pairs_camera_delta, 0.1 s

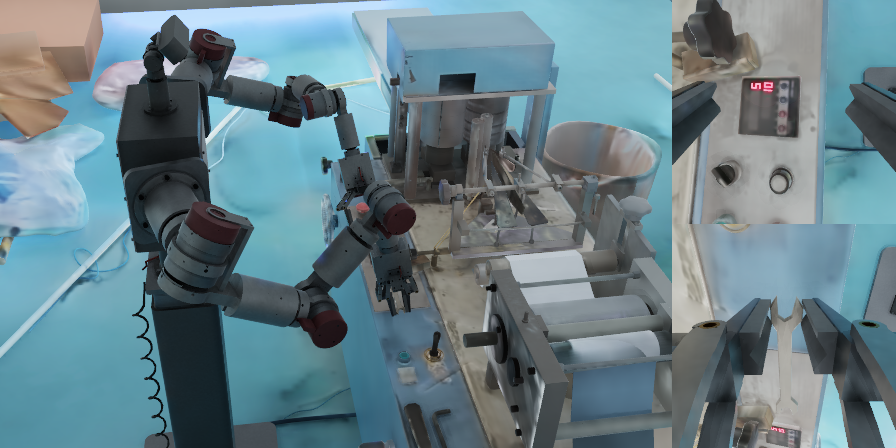R 148 193 1810, 18 72 67, -97 24 0, 22. L 92 14 2060, 24 96 11, -97 25 -5, 82. Camera 1267, 0 -83 -56

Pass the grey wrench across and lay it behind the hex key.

R: position x=+18 y=+41 z=-52 rotation rx=+0.4 ry=+0.5 rz=+0.1 grip=-22 | L: position x=-10 y=-33 z=+64 rotation rx=-1.8 ry=-4.5 rz=-3.8 grip=+1
